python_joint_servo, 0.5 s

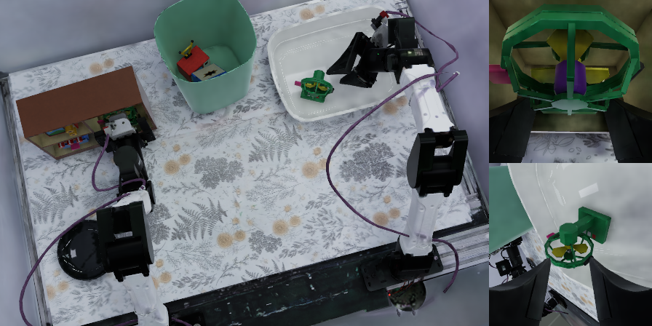R joints -12 127 105 -42 -38 32, 504 -287 120, 47 53 -71, -36 -61 -70, 51. L joints -5 129 59 59 -6 -3, 557 277 40, 98 3 -19, 4 -100 3, 78. Camera 57 88 1387, 22 -6 -97, -27 -96 0
right.servo_j([-0.201, 2.213, 1.839, -0.731, -0.671, 0.561])
right.gripper.move(0.051)
left.servo_j([-0.089, 2.257, 1.029, 1.025, -0.112, -0.050])
left.gripper.move(0.078)

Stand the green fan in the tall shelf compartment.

right.servo_j([-0.148, 2.295, 1.859, -0.628, -0.650, 0.617])
right.gripper.move(0.052)
left.servo_j([-0.095, 2.206, 0.942, 1.059, -0.117, -0.053])
left.gripper.move(0.077)
